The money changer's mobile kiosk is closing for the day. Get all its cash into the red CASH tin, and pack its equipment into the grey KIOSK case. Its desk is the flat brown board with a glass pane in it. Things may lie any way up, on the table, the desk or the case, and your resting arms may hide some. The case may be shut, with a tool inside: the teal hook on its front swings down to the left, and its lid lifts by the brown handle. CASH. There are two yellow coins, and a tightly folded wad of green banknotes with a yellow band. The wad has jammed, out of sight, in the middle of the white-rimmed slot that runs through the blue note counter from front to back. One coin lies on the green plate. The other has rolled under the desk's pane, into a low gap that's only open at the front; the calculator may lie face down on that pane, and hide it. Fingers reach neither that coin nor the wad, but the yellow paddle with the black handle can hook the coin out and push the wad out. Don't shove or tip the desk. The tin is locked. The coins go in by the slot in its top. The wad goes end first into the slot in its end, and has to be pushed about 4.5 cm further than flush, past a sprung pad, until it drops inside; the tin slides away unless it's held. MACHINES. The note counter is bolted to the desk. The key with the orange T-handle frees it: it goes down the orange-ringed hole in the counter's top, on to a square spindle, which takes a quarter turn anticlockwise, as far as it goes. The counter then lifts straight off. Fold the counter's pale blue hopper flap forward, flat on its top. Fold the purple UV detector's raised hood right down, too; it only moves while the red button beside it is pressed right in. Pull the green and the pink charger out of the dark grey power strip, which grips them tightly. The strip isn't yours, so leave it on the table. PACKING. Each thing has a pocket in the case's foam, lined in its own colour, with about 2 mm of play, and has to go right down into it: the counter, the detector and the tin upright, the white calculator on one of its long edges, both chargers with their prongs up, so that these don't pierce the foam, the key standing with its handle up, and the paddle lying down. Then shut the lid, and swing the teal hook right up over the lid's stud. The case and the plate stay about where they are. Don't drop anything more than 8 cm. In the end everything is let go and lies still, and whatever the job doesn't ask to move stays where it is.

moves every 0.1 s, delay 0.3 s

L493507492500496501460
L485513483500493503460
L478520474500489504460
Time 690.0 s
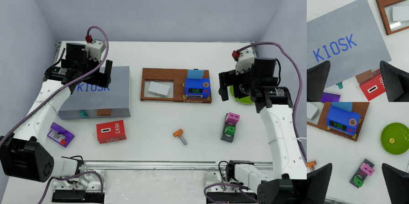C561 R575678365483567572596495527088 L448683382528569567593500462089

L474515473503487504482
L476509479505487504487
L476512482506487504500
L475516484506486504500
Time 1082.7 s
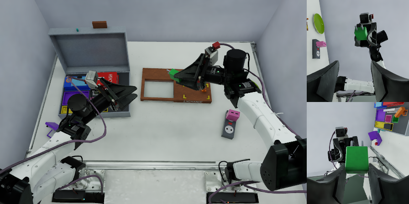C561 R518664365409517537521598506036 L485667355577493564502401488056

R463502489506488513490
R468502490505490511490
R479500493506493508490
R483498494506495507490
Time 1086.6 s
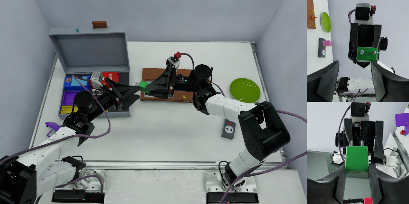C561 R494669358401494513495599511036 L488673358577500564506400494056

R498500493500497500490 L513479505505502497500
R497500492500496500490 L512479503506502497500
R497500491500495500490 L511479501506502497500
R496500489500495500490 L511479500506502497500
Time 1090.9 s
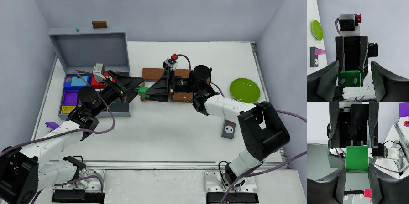C561 R494670354400494505495599511036 L491666361575493565502401487056

R499499502 L493506488498503501500
L491505486
L490505488
L491506490498501501500
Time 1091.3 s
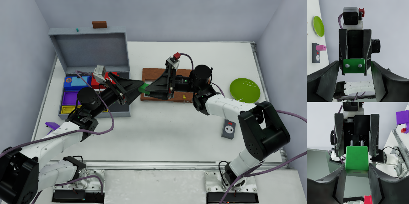C561 R494669357401494510495599511036 L491667360577494563502401488056

L493509492497501502500
L493510492497500502500
R500499498 L493508492497500502500
R500499498 L493507492497500501500
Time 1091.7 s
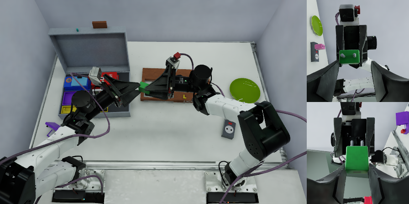C561 R494670357401494510495599510036 L487666357577492564501401486056

R500499498 L495509495497501502500
L498510497496501502500
L500511498496502502500
L501511498496502502500
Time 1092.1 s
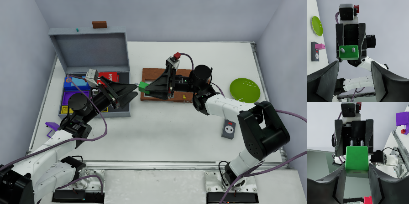C561 R494669357401494510495599511036 L485665355576491564501401485056

L501510498496501502500
L501510498496501502500
L501509499497501502500
L500506498
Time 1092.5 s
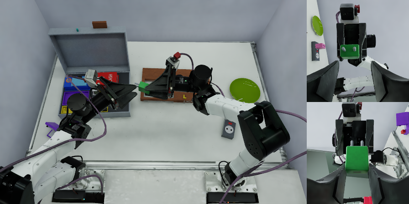C561 R494669357401494510495599511036 L485665355576491564501401485056

L500503499
hold
hold
hold
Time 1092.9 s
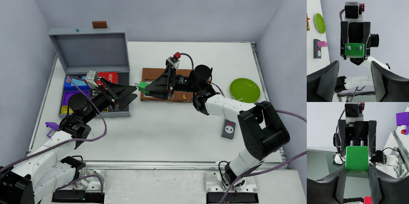C561 R494669357401494510495599511036 L485668355577495563503401489056

hold
R495495506497504497490 L496496493499502500500
R490490512494508495490 L492493486497504500500
R484487519491511493490 L485496488494509500500
R480481522491513492490 L481501493491514500500
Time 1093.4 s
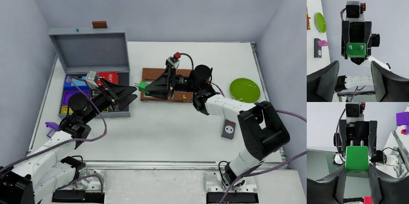C561 R494669357401494510495599511036 L485668355577495563503401489056

R481490514493507497490 L482509504488516501500
R485502507495501500490 L488510507488518500500
R489512502496496503490 L494506505491518500500
R491512501497495503490 L498498500496515499500
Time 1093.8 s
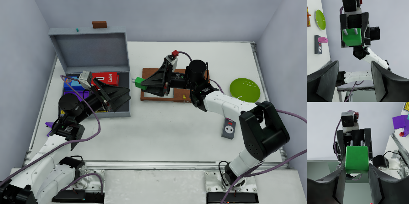C561 R489667362402501518501600501036 L477668354580499560503400494056

R492508497498494505490 L500493500500512499500
R494500493501494506490 L501490502503509499500
R495499492502493506490 L500492506503506499500
R495502492501493505490 L499494508503504499500
